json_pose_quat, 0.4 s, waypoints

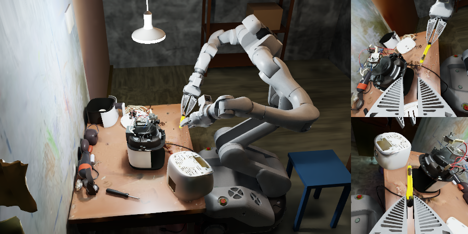R 353 2 174, 41 61 -67, 91 -25 33, 15. L 380 254 272, 40 -61 -69, -91 -19 -36, 34. Camera 583 1626 1269, -9 -82 -56, -99 11 0
{"right": {"position": [0.353, 0.002, 0.174], "rotation": [0.105, -0.689, -0.602, -0.390], "gripper": 0.015}, "left": {"position": [0.380, 0.254, 0.272], "rotation": [0.091, 0.669, -0.629, 0.385], "gripper": 0.034}}

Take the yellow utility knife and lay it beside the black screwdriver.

{"right": {"position": [0.368, 0.040, 0.211], "rotation": [0.103, -0.598, -0.692, -0.390], "gripper": 0.000}, "left": {"position": [0.353, 0.171, 0.251], "rotation": [0.093, 0.598, -0.700, 0.380], "gripper": 0.036}}
